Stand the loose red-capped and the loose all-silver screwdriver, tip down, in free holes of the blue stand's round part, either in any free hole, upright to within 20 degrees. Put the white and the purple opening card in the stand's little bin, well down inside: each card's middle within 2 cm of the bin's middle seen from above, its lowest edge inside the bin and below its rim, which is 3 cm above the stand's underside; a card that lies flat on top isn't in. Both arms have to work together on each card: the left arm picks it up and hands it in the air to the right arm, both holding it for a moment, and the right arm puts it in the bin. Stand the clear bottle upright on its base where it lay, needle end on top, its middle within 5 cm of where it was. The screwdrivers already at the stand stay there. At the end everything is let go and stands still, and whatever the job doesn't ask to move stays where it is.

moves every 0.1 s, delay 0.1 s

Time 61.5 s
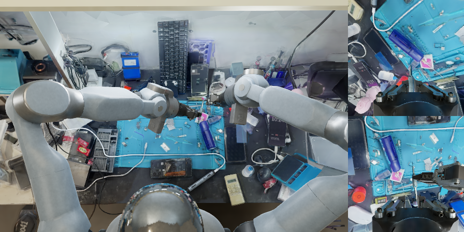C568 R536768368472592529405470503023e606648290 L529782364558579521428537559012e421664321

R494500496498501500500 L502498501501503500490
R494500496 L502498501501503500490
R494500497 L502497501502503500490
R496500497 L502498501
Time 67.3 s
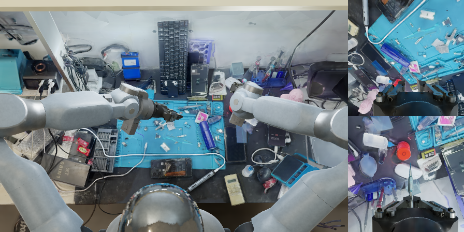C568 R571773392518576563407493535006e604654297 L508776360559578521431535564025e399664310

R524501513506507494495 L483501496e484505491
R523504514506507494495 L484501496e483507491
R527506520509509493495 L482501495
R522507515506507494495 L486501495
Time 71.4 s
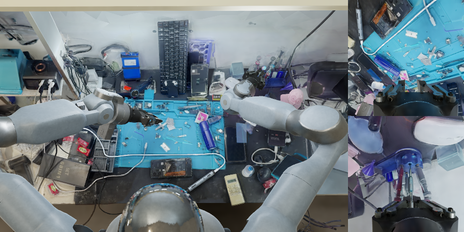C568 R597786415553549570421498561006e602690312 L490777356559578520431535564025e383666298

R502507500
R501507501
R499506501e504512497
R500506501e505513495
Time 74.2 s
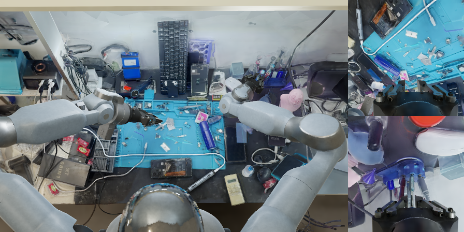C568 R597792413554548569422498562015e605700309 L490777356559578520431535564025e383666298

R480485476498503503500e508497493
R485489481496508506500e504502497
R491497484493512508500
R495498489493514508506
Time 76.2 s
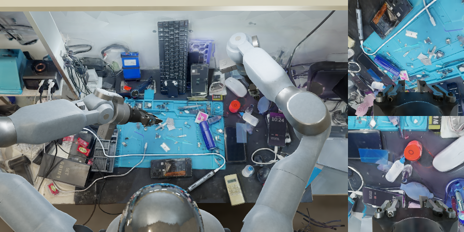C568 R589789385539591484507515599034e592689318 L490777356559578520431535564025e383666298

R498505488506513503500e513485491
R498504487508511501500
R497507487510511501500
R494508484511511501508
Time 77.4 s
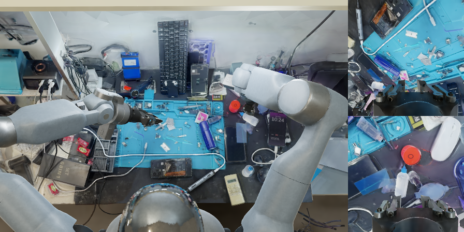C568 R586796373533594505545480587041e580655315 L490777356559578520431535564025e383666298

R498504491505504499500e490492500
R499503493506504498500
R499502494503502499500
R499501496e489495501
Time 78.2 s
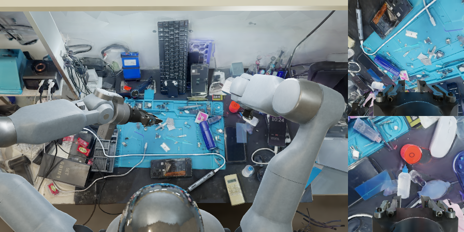C568 R586798371534593511550472582041e576652315 L490777356559578520431535564025e383666298

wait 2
R501508498500504500500
R503515497500508500500
R503521498500506500500e484513513
R502521501e478511513
R503512502
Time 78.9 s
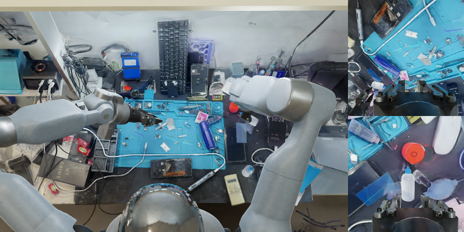C568 R586804369534594508556473578041e573656317 L490777356559578520431535564025e383666298

R503510501
R501511502e486507507
R500512500e484508508
R502508501
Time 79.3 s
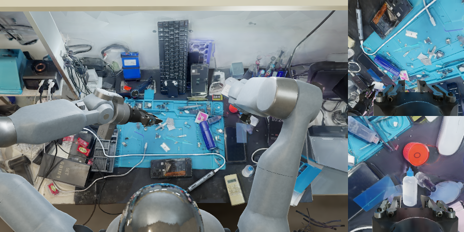C568 R587809369534594508556472578041e569659320 L490777356559578520431535564025e383666298

R502507501
R500507502
R500508502
R500508502
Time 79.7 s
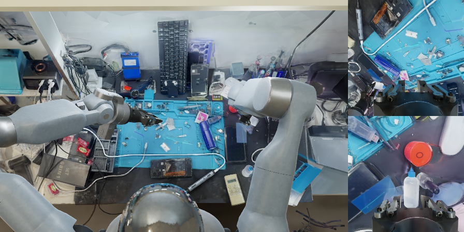C568 R587812369535593508556472578041e567661322 L490777356559578520431535564025e383666298

R499506501
R499503501
R499501502
R499500502
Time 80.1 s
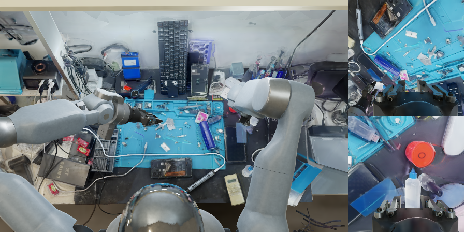C568 R587813369535593508556472578041e567662322 L490777356559578520431535564025e383666298

hold
hold
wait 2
R500500500500501500480
R500500500500501500480
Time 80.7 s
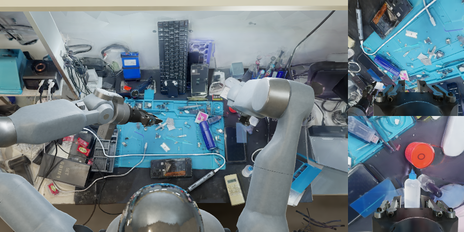C568 R587813370535593508556472578038e567662322 L490777356559578520431535564025e383666298

R500500500500500500486
R500500499500500500490
R500500500500500500490
R500500500500500500490
R500486499
R500473499
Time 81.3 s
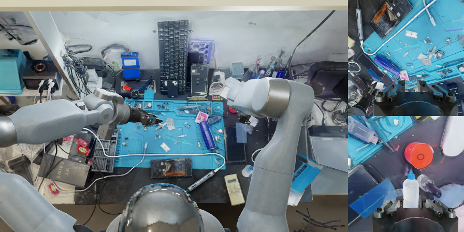C568 R587813369535593508556472578031e567661322 L490777356559578520431535564025e383666298

R501467502504502501490
R501469501507505503490
R500481498511507505490
R499491499514509506490
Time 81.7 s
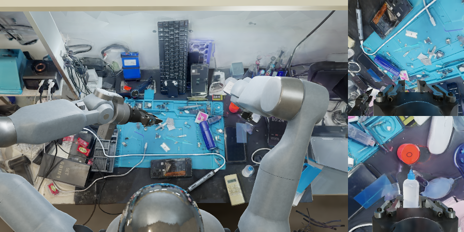C568 R587801371533593514561468573031e570652316 L490777356559578520431535564025e383666298

R497498493513509507490
R496497496514509507490
R497497496515509507490
R497497496515509508490
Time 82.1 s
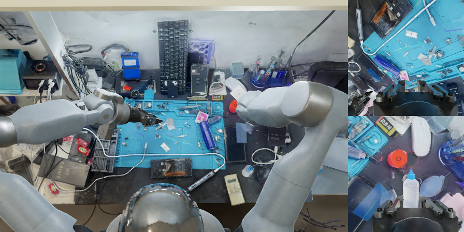C568 R586799371527591531573460555031e581649310 L490777356559578520431535564025e383666298

R497497495514509508490
R498497496514509507490
R498497496514510507490
R497498495514510507490
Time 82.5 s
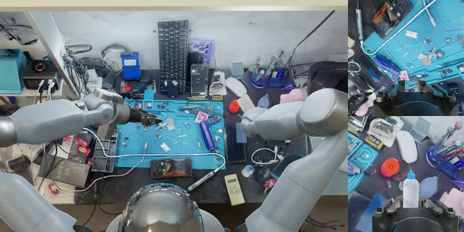C568 R585797372522584549583458535031e591650306 L490777356559578520431535564025e383666298

R497498495514509507490
R497499495514509507490
R497499496514509507490
R497499495514509507490e519523497
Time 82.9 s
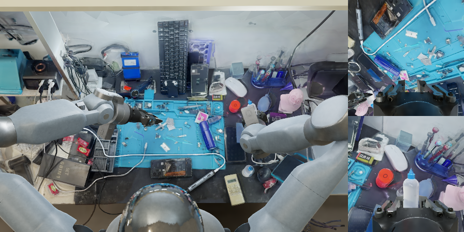C568 R585795372522574564591461513031e598656304 L490777356559578520431535564025e383666298

R498499496514509507490e518525498
R497500496514509507490
R497499496514509507490
R498499496514509507490e518534497
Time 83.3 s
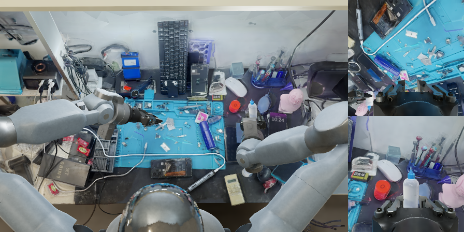C568 R584793371525560576595470493031e604667305 L490777356559578520431535564025e383666298

R499500497514509507490e521539494
R500501496514510508490
R500506498514509507490
R499513499514509506490e526567479
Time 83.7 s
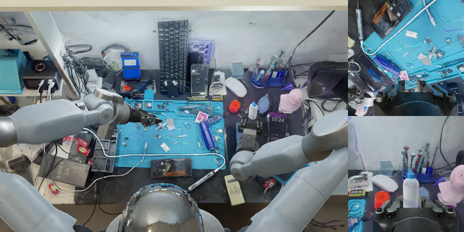C568 R583791371529545585596484475031e609682304 L490777356559578520431535564025e383666298

R505522496513510506490e527577470
R506526496510509506490
R506524497508507504490
R504512499505504502490e507534480
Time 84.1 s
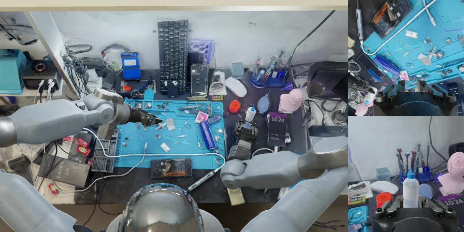C568 R582798371535532588593498464031e616708296 L490777356559578520431535564025e383666298

R506511498503504501490e504524485
R504509500504503502490
R502511500503503502490
R503509500503503501490
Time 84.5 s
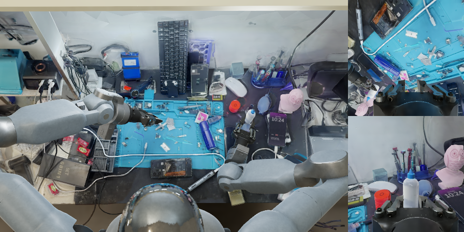C568 R583803370538528588591503459031e617719291 L490777356559578520431535564025e383666298

R501508500503502501490e501521486
R503509498502502501490
R504508499503502501490
R502506501e500516487
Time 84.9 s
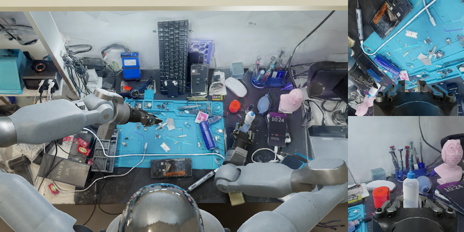C568 R583806370540525588590507457031e617726287 L490777356559578520431535564025e383666298

R502504499
R502501500
R502499501
hold
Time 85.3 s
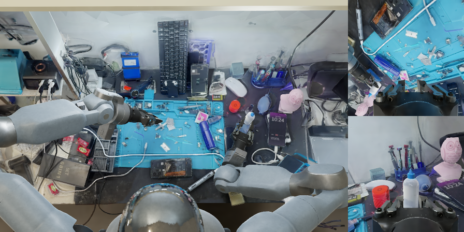C568 R583807370541524588590508457031e617730284 L490777356559578520431535564025e383666298

hold
hold
R501503500
R502506500
R500507500e500512488
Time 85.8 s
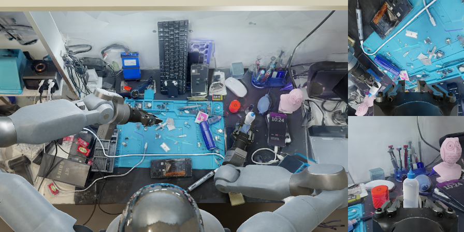C568 R584808371541524588590508456031e617730283 L490777356559578520431535564025e383666298

R499505500e501514484
R503505498
R502504499
R501504500e500511487
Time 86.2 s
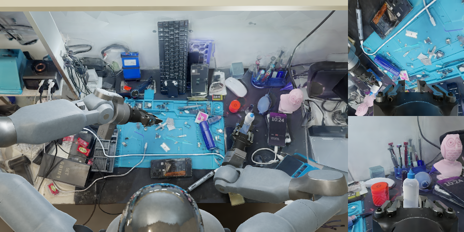C568 R583810371541524588590508456031e617734279 L490777356559578520431535564025e383666298

R499504500e500514483
R502506497
R503506498
R500500500500500500490
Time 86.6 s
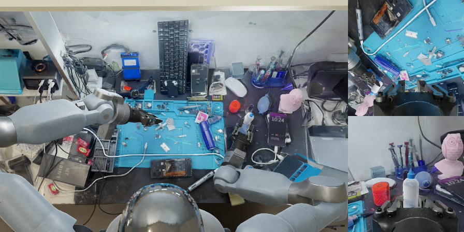C568 R583810371540523589590508457031e617737276 L490777356559578520431535564025e383666298

R500500500
hold
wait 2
R500501500500500500514
R500501500500500500514
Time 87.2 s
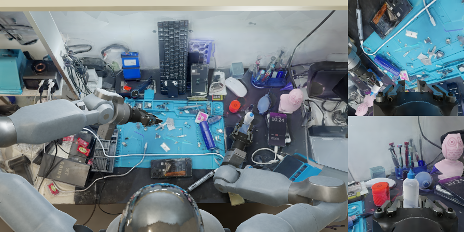C568 R583810371540523589590508457032e617737276 L490777356559578520431535564025e383666298

R500500499500500500510
R500500500
hold
hold
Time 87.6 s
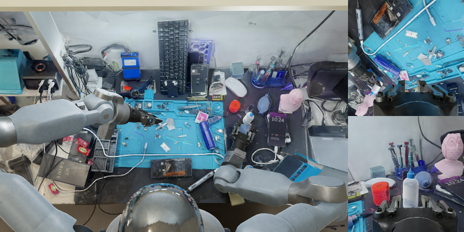C568 R583810371540523589590508457042e617737275 L490777356559578520431535564025e383666298

hold
R497498493
R494496486
R489492477e504508479
R487487473e505510472
R488478473
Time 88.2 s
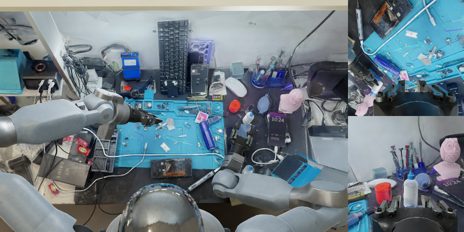C568 R580807365540522589590508457042e618739271 L490777356559578520431535564025e383666298

R488468476
R489462482e507505462
R492465482
R495479490
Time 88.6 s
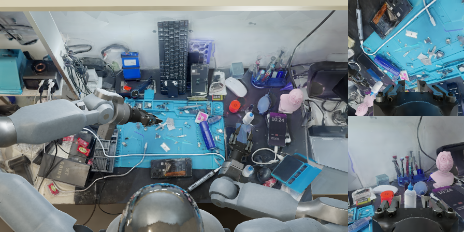C568 R576794356540523589590507457042e621740259 L490777356559578520431535564025e383666298

R497493497e500502492
Re499503495
hold
hold
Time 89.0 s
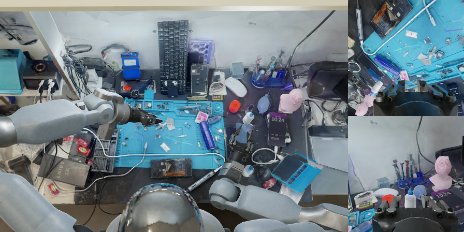C568 R576791355540523588590508457042e622740255 L490777356559578520431535564025e383666298

hold
hold
hold
hold
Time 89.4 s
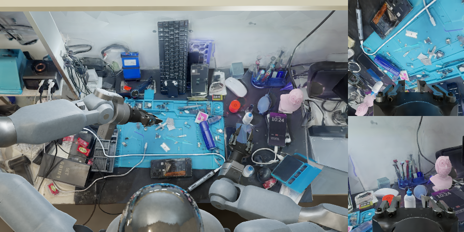C568 R576791355540523589590508457042e622740255 L490777356559578520431535564025e383666298

hold
hold
hold
hold
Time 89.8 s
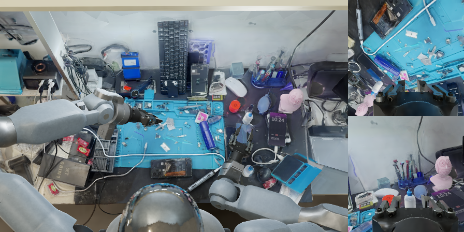C568 R575791355540523589590508457042e622740255 L490777356559578520431535564025e383666298

hold
hold
hold
hold
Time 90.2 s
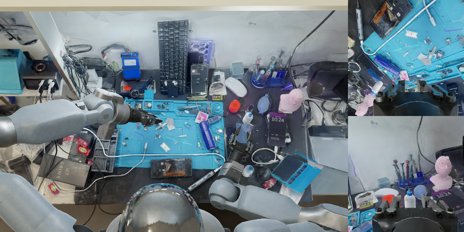C568 R575791355540523589590508457042e622740255 L490777356559578520431535564025e383666298

done
